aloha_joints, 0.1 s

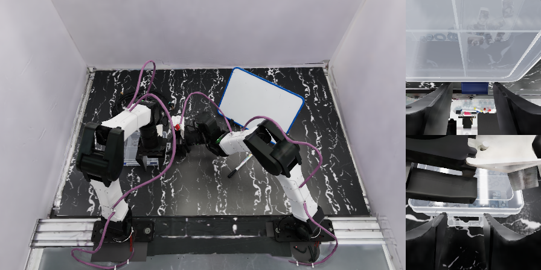R joints 45 129 72 37 -43 -13, 308 165 43, -1 97 -25, 100 1 -1, 42. L joints -16 107 72 -70 3 -16, 222 219 47, -25 1 -97, 1 -100 -1, 49. Camera -182 29 957, 51 0 -86, 0 -100 -1
[-0.272, 1.860, 1.251, -1.215, 0.056, -0.277, 0.56, 0.790, 2.249, 1.252, 0.649, -0.755, -0.219, 0.47]

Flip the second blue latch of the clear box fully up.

[-0.321, 1.641, 1.065, -1.020, -0.004, -0.330, 0.57, 0.790, 2.249, 1.252, 0.649, -0.755, -0.219, 0.34]
